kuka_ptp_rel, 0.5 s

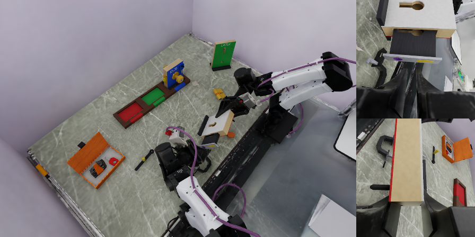R joints 27 58 18 9 -66 -69, 157 -65 136, -9 97 -20, 75 20 63, 30. L joints -17 50 20 -13 64 -15, 119 101 136, 4 -96 -29, -56 -26 78, 15. Camera -47 446 939, 36 -41 -84, -75 -67 0

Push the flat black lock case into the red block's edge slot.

R: GRIP(0.0)
L: PTP_REL {A1 -0.04, A2 -0.09, A3 -0.19, A4 0.37, A5 -0.27, A6 -0.09}
L: GRIP(0.0)
